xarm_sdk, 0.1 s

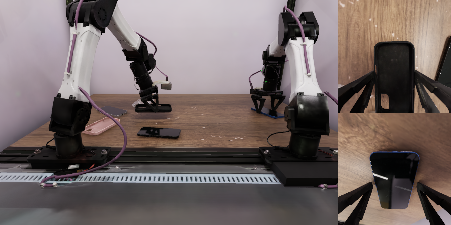R 419 -398 15, -5 3 -100, 39 -92 -4, 88. L 348 104 52, 4 -37 -93, -100 -6 -2, 75. Camera -477 36 303, 95 1 -32, 1 -100 0
right.set_servo_cartesian([418.9, -397.6, 15.2, -177.6, 1.8, 22.9])
right.set_gripper_position(850)
left.set_servo_cartesian([348.1, 103.9, 52.2, -179.0, -21.7, -87.2])
left.set_gripper_position(724)

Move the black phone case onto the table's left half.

left.set_servo_cartesian([329.3, 116.4, 44.1, -180.0, -23.0, -93.9])
left.set_gripper_position(628)
